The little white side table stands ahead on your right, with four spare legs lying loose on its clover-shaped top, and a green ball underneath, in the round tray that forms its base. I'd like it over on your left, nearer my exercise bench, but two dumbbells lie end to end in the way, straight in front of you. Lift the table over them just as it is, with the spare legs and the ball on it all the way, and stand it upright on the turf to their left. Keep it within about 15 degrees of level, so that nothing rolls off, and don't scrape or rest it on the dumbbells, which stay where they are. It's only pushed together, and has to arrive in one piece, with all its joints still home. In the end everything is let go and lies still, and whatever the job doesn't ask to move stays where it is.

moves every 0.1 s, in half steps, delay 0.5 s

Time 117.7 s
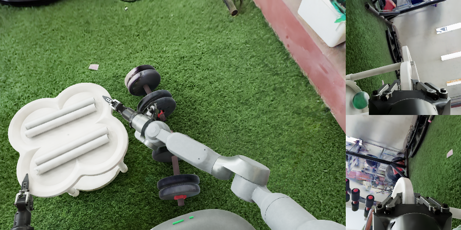C564 R425732384423517561529595510021e557694289 L366733301481514597519403517021e427686159

R492506490 L490512491
R494506492 L491510494
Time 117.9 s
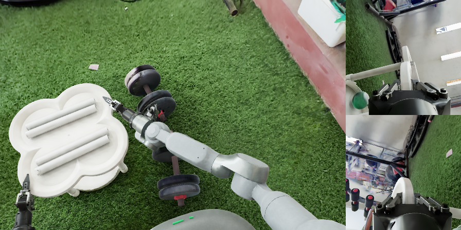C564 R425733385423517561528595510021e557693290 L366733302481513597519403517021e427686160

R496506493 L493510494
R496506493 L495508495
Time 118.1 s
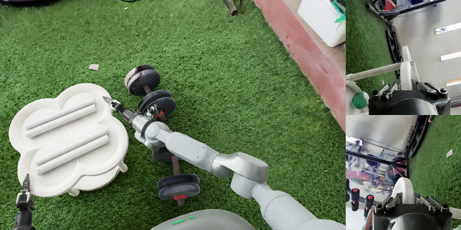C564 R425733385423517561529595510021e556693291 L366733302481513597519403516021e427686160

R497506495 L495508495
R497506495 L497508497
R499506496 L499506498
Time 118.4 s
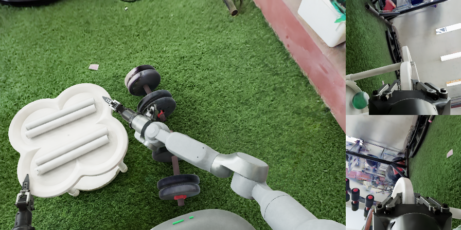C564 R425733385423517561529595511021e556693291 L366734302480513597519403517021e427686160

R501504496 L499506498
R501504496 L499506498
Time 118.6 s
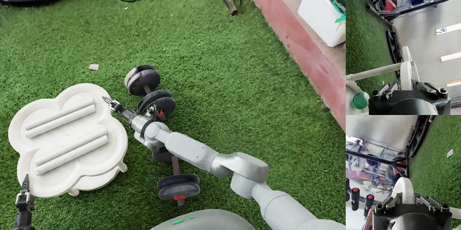C564 R424733384422517561529595511021e556693291 L366734301480513597519403517021e427686160

R501506498 L499506498
R501506498 L501506498
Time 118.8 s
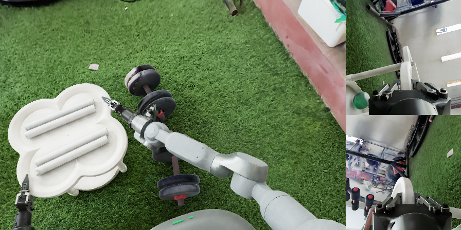C564 R424733384422517561529595511021e556693291 L365734301480513597519403517021e427686160

R501504498 L501506498
R501504498 L501506498
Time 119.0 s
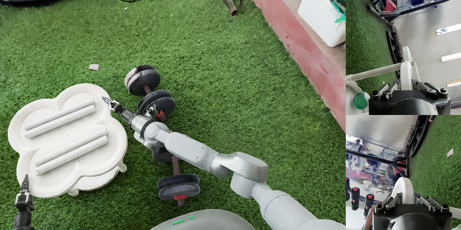C564 R424733384422517561529595511021e556693291 L365734301480513597519403517021e427686160

R501504498 L501506498
R501504498 L501506498
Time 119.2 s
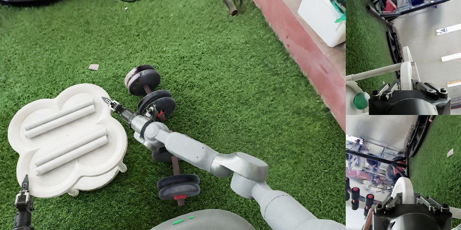C564 R424733384422517561529595511021e556693291 L365734301480513597519403517021e427686160

R501504498 L501506498
R501504498 L501506498
R501504498498500499538 L501506498500500500538
R501504498498500499538 L501506498500500500538
R503500503500500500533 L501502498501500498532
R505490512502502501514 L505494503502502499513
R507492512 L505494503
R506496510 L503494503
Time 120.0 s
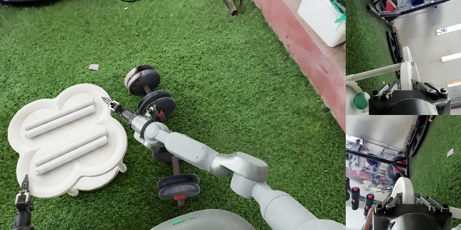C564 R424733383422517560529595510025e556693290 L365734301480514597519403517025e427686160

R504498507 L501496502
R503498505
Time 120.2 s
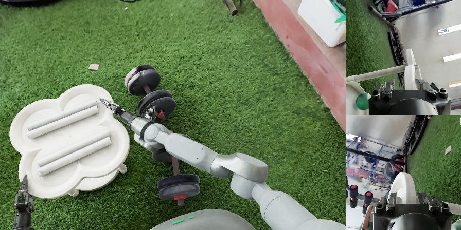C564 R423735382422518559529595510056e556693290 L364735300479514597519403518055e427686160

R514498493 L504496486
R527496482 L508494471
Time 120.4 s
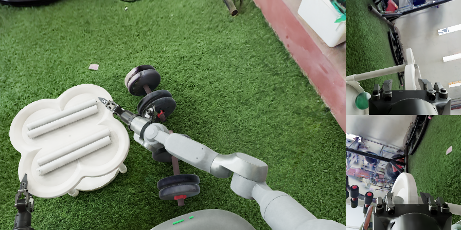C564 R423734383422518560529595510058e556693290 L365735301480514597518403518057e427686160

R547492463 L512494441
R560488452 L518490424
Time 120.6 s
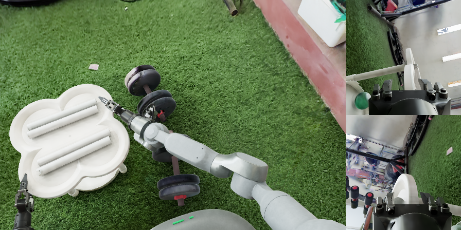C564 R424733383422517560529595510058e556693291 L365735301480514597518403518057e427686160

R567478443 L519486414
R570470440 L521476413
